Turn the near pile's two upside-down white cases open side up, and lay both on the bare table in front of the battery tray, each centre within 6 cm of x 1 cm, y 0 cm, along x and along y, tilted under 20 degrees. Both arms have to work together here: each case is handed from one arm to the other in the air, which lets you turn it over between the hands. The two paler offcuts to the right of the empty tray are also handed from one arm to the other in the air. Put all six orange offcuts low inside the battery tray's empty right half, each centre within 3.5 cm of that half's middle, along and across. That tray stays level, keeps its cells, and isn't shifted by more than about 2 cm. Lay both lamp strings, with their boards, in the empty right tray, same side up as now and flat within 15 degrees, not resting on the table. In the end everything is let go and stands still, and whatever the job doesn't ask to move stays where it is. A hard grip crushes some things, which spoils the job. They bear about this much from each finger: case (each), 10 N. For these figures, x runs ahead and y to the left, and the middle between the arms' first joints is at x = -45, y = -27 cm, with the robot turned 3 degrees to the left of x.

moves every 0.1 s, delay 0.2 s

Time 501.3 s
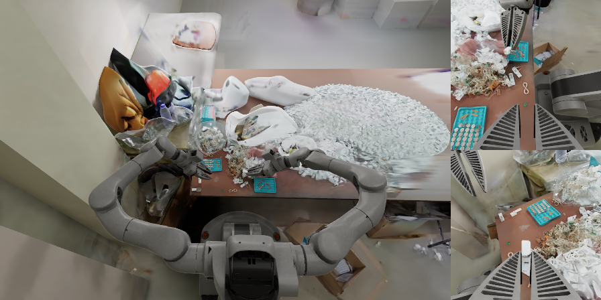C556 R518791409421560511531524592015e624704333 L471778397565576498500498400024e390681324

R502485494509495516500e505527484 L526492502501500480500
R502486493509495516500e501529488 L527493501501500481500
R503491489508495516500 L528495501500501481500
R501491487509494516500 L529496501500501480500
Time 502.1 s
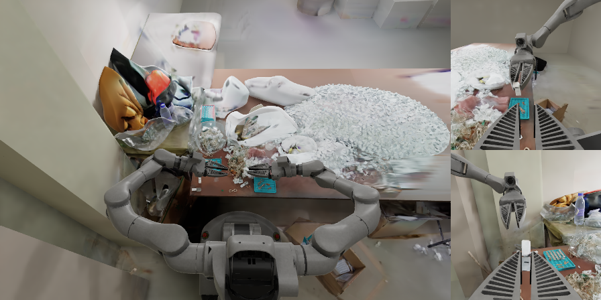C556 R518776404401514508509507599015e623724326 L494770399595530498498499400024e396698334

R496504485505496510500 L520504497500501488500
R497506490502498505500 L511503498500500493500
R498505494 L509503499500500494500
R499501498 L509500501501500494500
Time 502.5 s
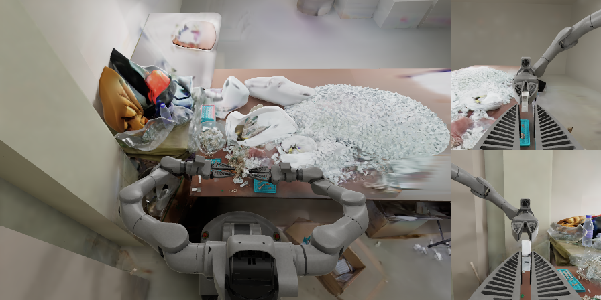C556 R517776398400500504504500600015e618733326 L501771398599513497497499400024e402708339

R500500500 L510502499501501494500
L508501499500500495500
L507502499500500496500
L506500500500500496500
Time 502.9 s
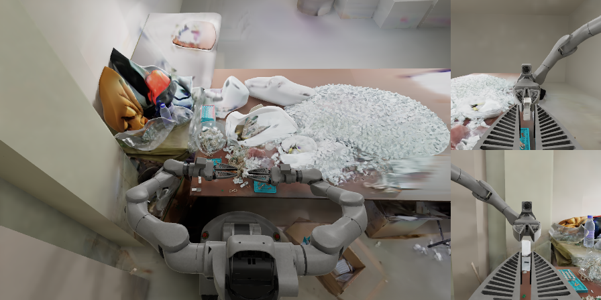C556 R516776398400500504504500600015e618734326 L505770398600505497497499400024e405714342

L506500501501500496500
L506501500501500496500
L505501500500500497500
L502501500
